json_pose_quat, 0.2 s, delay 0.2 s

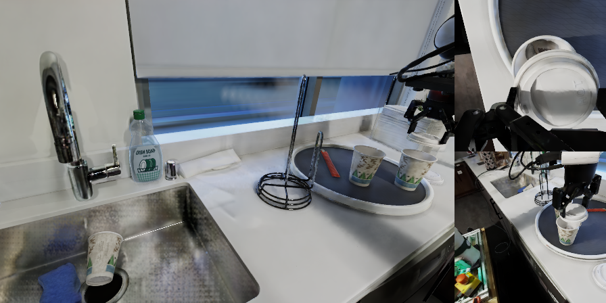R 495 -252 182, 0 2 -100, 100 -1 0, 80. Camera 146 547 392, 84 -36 -41, -37 -93 5
{"arm": {"position": [0.495, -0.252, 0.182], "rotation": [0.008, -0.710, -0.704, -0.008], "gripper": 0.080}}

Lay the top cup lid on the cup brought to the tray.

{"arm": {"position": [0.488, -0.251, 0.182], "rotation": [0.000, -0.706, -0.708, -0.001], "gripper": 0.040}}
